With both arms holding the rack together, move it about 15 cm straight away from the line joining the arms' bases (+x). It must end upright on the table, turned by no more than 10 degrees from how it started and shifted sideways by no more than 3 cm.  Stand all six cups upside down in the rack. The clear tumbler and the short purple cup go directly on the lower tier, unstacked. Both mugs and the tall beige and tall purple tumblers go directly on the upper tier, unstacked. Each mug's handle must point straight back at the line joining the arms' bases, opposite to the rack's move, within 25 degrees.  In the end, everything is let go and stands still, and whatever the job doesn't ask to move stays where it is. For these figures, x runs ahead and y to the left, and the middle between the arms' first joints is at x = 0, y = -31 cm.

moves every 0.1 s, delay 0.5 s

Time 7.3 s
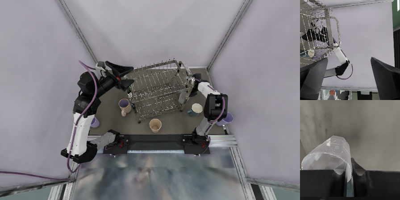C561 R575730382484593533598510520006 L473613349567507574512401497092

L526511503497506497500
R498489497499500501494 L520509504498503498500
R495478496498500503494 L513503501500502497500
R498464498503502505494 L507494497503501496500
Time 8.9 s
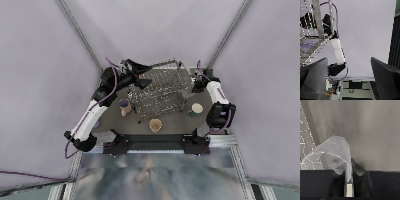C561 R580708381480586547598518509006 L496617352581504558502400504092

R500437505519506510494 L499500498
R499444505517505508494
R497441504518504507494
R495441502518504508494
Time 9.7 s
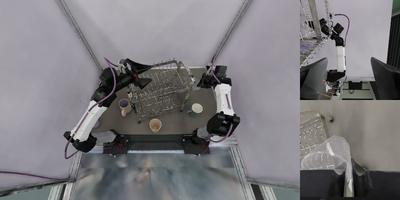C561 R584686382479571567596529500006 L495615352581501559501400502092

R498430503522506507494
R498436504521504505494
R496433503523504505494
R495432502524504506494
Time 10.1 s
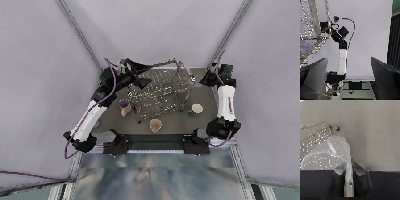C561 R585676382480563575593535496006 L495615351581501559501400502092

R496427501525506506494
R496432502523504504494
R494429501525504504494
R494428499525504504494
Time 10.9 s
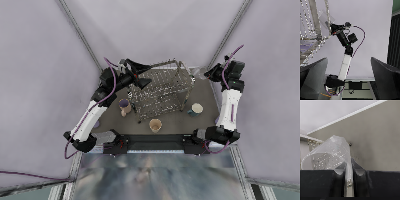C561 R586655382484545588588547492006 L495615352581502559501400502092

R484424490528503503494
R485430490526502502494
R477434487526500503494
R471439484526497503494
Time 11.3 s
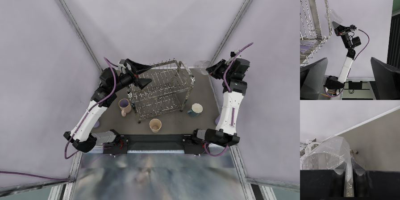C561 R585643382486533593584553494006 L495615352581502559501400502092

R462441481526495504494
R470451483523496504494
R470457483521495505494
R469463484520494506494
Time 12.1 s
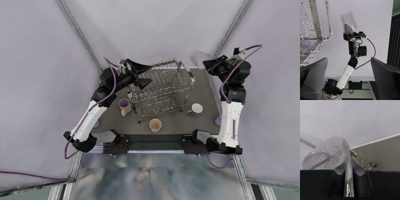C561 R571621376481504598579560513006 L495615352581502559501400502092

R463464479521491509494
R471467481518493508494
R474465481519493509494
R473465481519493511494
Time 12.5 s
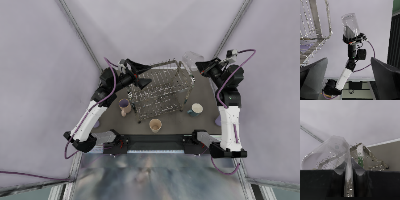C561 R560619372471496596574562525006 L495615352581502559501400502092

R465466478520490512494
R460470476518487512494
R463472477518488513494
R465474477517488514494
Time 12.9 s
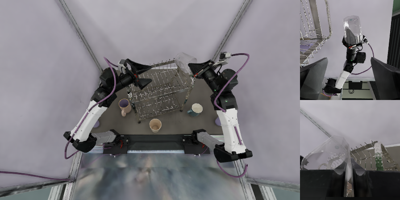C561 R548617368461487591568563538006 L495615352581502559501400502092

R476474481515492513494
R484480485512495511494
R490484489510497510494
R489492492507497508494
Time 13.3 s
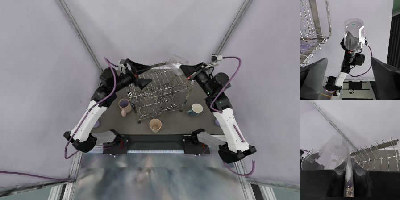C561 R537617365451480585560563549006 L495615352581502559501400502092

R490494492506497507494
R492491492506497507494
R494488492506498508494
R496486492506498508494
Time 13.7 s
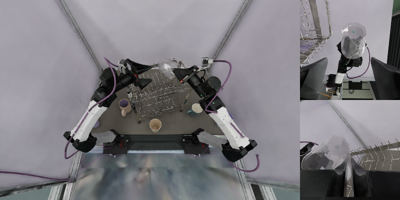C561 R525618361442473577551563559006 L495615352581502559501400502092

R496486492506498508494
R498484493507499507494
R498485492507499507494
R497485492507499507494
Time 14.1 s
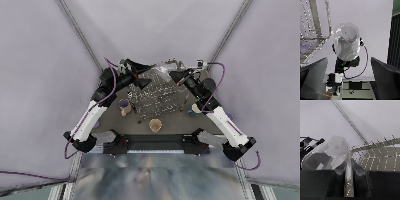C561 R521623361439475575548563560006 L495615352581502559501400502092

R497486492506499507494
R499484492507499507494
R501482493507500507494
R502480493507500507494
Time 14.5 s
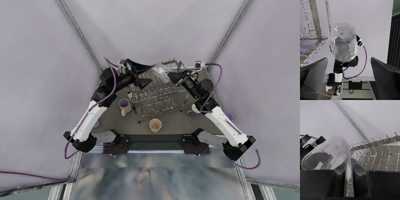C561 R519625361438475575547564560006 L495615352581502559501400502092

R503480493507500507494
R503480493507500507494
R503479493507500507494
R503480493507500507494
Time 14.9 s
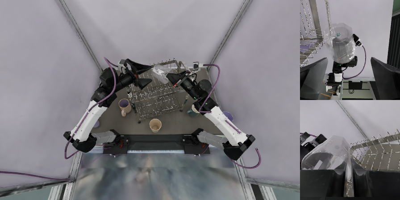C561 R517627360437476574546565561006 L495615352581502559501400502092

R503482493506500506494
R503485495505500505494
R503489496504500503494
R502494498
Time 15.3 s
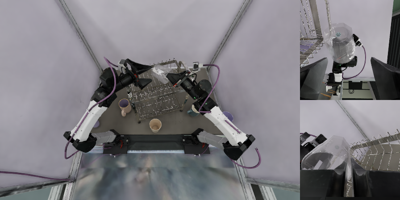C561 R517626360437475574546564561006 L495615352581502559501400502092

hold
R500503501
R499504501
R499504501
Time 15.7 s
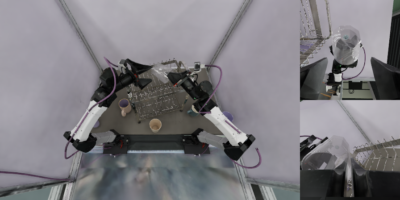C561 R518622359438469572543564564006 L495615352581502559501400502092

R499503501
R499503501
R499503501
R499503501
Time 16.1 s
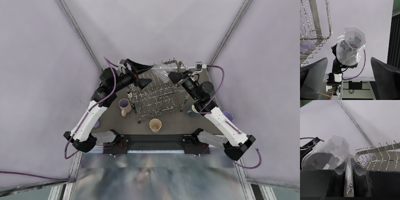C561 R518621358439466571542563566006 L495615352581502559501400502092

R499503501
R499503501
R500503501
R500503501
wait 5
L511499504504497502500
L523498508508494504500
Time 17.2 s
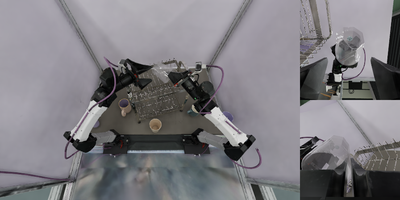C561 R518621359439467572542563565006 L495615352581502559501400502092

L531498515508495503500
L531493521507495501500
L519483522506495498500
R498497497 L515482517505496498500
R496496496 L510486510504497498500
R498495497 L506487505504498498500
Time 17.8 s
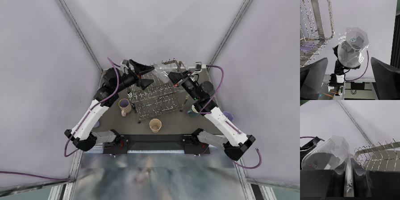C561 R518621359439467572542563565006 L500619352581505558505400501092

R499495497 L501485501504498497460
R500494498 L499484500504498497460
R501493499 L499487499502498498460
R502491499502501503494 L500492499501499499460
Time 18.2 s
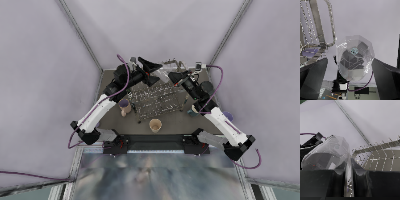C561 R519623360440469573544564563006 L508619358580505560507400499092

R502492499502501503494 L500492499501499499460
R502492499502501503494 L500492499501499499460
R502493499 L500492500
R502494499 L500494500
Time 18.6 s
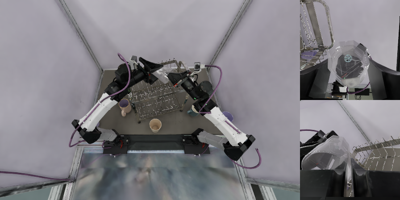C561 R518624359438470572544564564006 L509618359580503561506400497071

R501496499500501501536 L500496501
R501497500500500501536 L500497501
R501499500500500500530 L500498501
R502506503498501498500 L498495499
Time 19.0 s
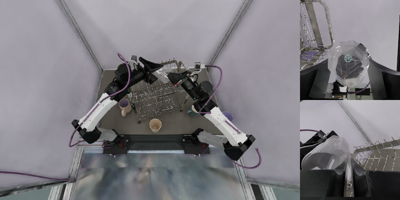C561 R518623359438469572543563564006 L509617359579503561507400496071

R501509504497501497500 L497493497
R501508504497501497500 L497493497
R500508503497501497500 L497493497
R503514497495499496500 L497493497
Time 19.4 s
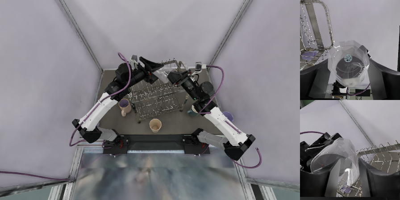C561 R517620358439464570540563567040 L510618360579504561507400497071

R505519491494497495500 L497493497
R518520485494499495500 L488497493506496504490
R527521483494501495500 L478500489510492510490
R527523491493504495500 L476505477515489516490
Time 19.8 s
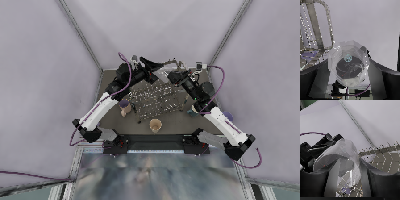C561 R517619358439464570540563567040 L510618360579504561507400498071

R522523500491505495500 L479513467517489521490
R511523510491505495500 L494526464516490524490
R505524518490504494500 L505539469514491526490
R502518515492503496500 L510545482511490525490
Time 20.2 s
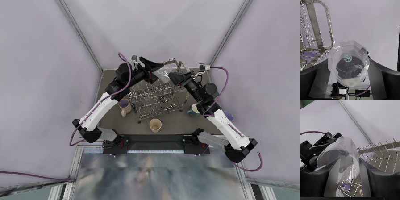C561 R522620355439466572541563565040 L509617359578504562508400496071

R500513512494502497500 L516550488509491524490
R498509507496500498500 L518547489510492523490
R497508506497500498500 L520543483510493521490
R498507505497500498500 L517534487509495517490
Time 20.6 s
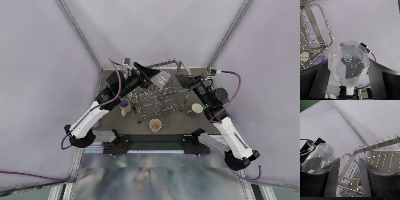C561 R532620352444467576546564561040 L504613345575499566518404478071

R497507505 L519535491509494516490
R497506505 L522540495510494516490
R497506505 L528547492510495518490
R498505504 L527544491508497516490
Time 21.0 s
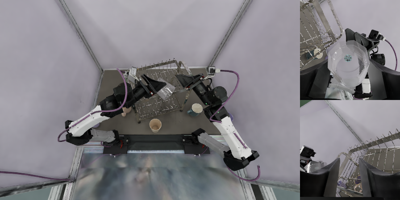C561 R533622354445472579549565558040 L510622335573505568535411469071

R499502501 L525544496509496516490
L522545501510494516490
R501498498 L524550501511494517490
R501498499 L522546501509495516490
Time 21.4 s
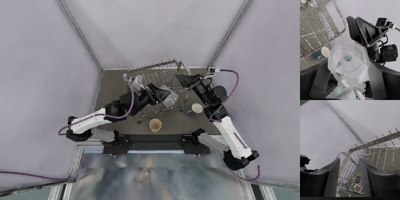C561 R532623354445473579550566557040 L514628329571507570545419463071

R501498499 L521549504509495517490
R500498498 L518549507510495517490
R500498498 L518553508511494517490
R500498498 L516549507509495516490
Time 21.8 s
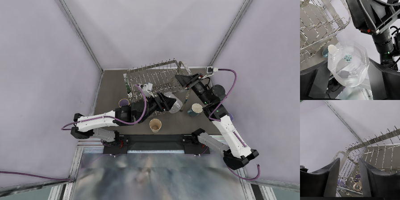C561 R532624355445475580550566555040 L522638326569510571554428457071

R500499498 L516550508509496517490
L514549510510496517490
L514553512511495518490
L510547510509495516490
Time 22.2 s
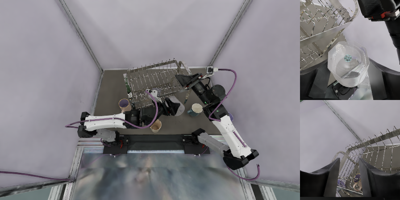C561 R532624355445475580550566555040 L527647326566512574563437455071

L509549513508495517490
L507548515509495517490
L508552519510494518490
L505548516508495517490
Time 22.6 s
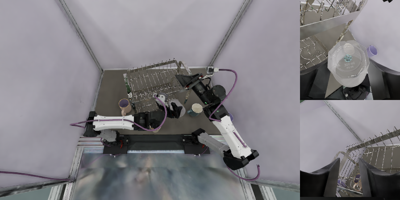C561 R532624355445475580550566556040 L533660328562514577572450452071

L503551517507494518490
L499549521507494518490
L499551524508493519490
L497551522507494519490
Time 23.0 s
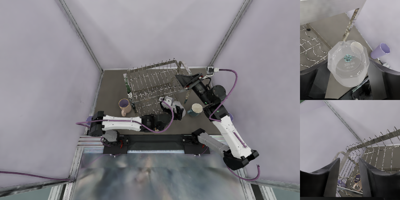C561 R532624355445475580550566556040 L537670330558515580578462450071

L496549519505494518490
L494542516504495515490
L493536515503495513490
L492534514503495512490
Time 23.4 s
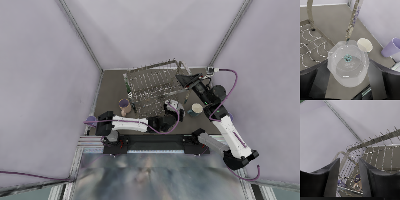C561 R532624355445475580550566556040 L540680332555516582582473450071

L492531513502496511490
L492529511502496511490
L491528511502496510490
L491528511502496510490
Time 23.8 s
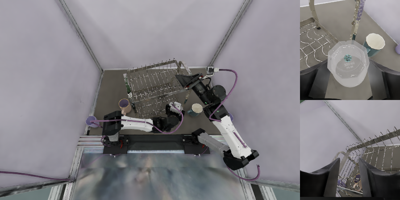C561 R532624355445475580550566556040 L542690336551519584586486451071

L491528511502496510490
L490528511501496510490
L490525510501496510490
L490522509501496509490
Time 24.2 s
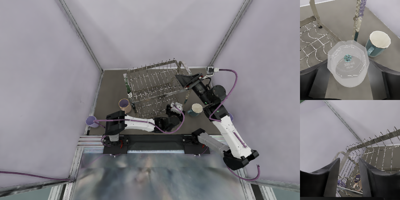C561 R532624355445475580550566556040 L543695338549520585587490452071

L490520508501496508490
L490519508501496508490
L490518508501497508490
L490518508501497508490
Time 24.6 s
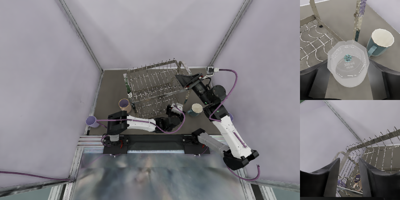C561 R532624355445475580550566556040 L543698338548521585588493453071

L490517507501497507490
L492514504501498506490
L494510501500499505490
L497505500
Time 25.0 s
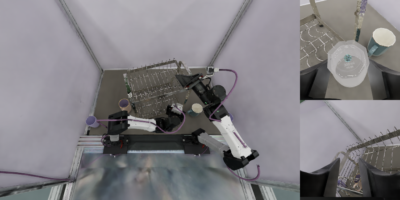C561 R532624355445475580550566556040 L543699339547521586588494453071

L498501500
hold
hold
hold
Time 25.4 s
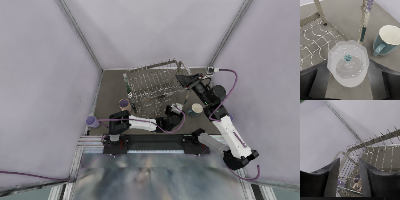C561 R532624355445475580550566556040 L541702341544523587589498455071

hold
hold
L501498500
L501498500
